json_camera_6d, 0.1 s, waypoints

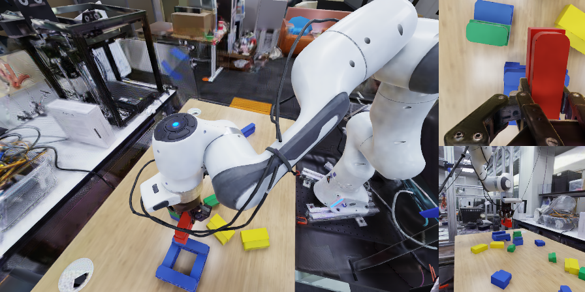R -92 211 519, -6 71 71, 96 24 -16, 32. Camera 696, 4 -69 -72
{"arm": {"position": [-0.092, 0.211, 0.519], "rotation": [0.282, -0.666, 0.691, 0.958, 0.238, -0.161], "gripper": 0.032}}

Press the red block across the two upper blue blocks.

{"arm": {"position": [-0.108, 0.225, 0.507], "rotation": [0.262, -0.690, 0.675, 0.964, 0.221, -0.149], "gripper": 0.000}}
